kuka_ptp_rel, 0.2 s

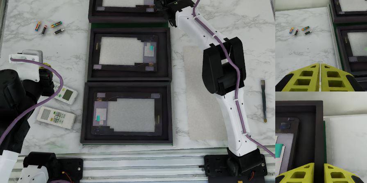R joints 23 146 124 -21 17 17, 635 -106 68, 76 -2 -65, -4 -100 -2, 11. L joints -3 44 39 -26 0 2, 286 277 220, 86 -9 -50, -12 -99 -3, 0. Camera -1 -2 856, 30 2 -95, -2 -100 -3

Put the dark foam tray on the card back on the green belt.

R: PTP_REL {A1 0.00, A2 0.15, A3 0.20, A4 -0.11, A5 0.03, A6 0.00}
R: GRIP(0.0)
